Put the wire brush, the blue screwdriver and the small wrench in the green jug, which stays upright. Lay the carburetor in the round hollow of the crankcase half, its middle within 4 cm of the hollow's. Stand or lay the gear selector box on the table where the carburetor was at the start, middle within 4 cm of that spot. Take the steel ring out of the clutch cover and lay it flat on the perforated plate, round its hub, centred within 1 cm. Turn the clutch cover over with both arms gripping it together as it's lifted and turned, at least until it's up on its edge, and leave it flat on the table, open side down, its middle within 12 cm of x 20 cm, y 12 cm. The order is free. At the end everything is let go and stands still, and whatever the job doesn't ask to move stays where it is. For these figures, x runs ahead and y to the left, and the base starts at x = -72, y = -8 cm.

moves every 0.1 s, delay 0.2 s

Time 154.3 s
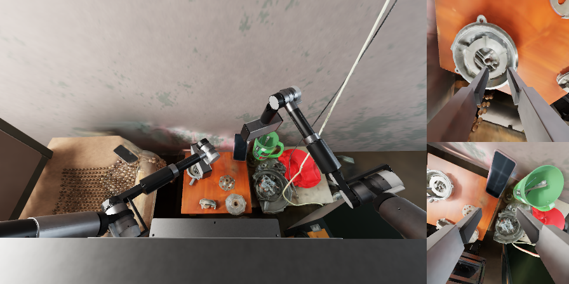C558 R546683366496599513592499539046e601632288 L480727348488599506541510409024e430634279 E500558

L500511501e502499502
L500529501500502500500e506495506
L498531500e507494507
L498515499e503497504
L499503500
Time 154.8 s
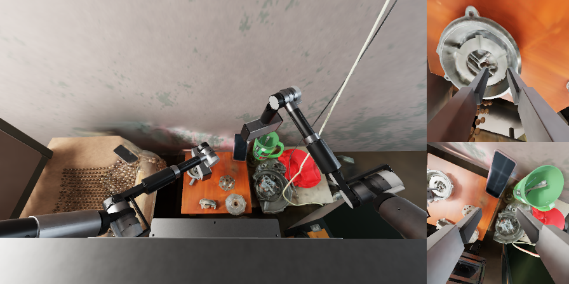C558 R546683366496599513592499539046e601632288 L480737348488599506539510409024e431633280 E500558

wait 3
L501501499
L502502499
L502502499500499500500
L502502498500498500500e495498508
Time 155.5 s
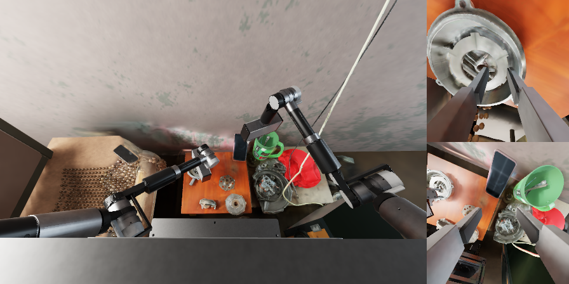C558 R546683366496599513592499539046e601632288 L480738347488599506539510409024e432632281 E500558

L502503499e493497510
L499503502
L499503501
L500504500
